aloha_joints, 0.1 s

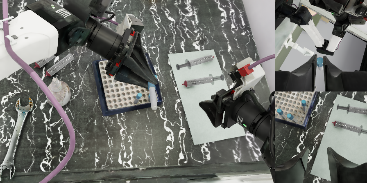R joints -3 46 33 -24 -30 -19, 257 -243 166, 73 46 -51, 53 -85 -1, 37. L joints -35 109 90 -30 68 -67, 247 -72 268, -32 -90 -28, 29 -38 88, 14. Camera 23 15 703, 41 -13 -90, 1 -99 14
[-0.612, 1.895, 1.573, -0.528, 1.185, -1.170, 0.15, -0.048, 0.797, 0.583, -0.410, -0.522, -0.324, 0.40]

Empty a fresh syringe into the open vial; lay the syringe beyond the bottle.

[-0.606, 1.911, 1.613, -0.275, 0.941, -0.629, 0.00, -0.048, 0.797, 0.583, -0.410, -0.522, -0.324, 0.40]
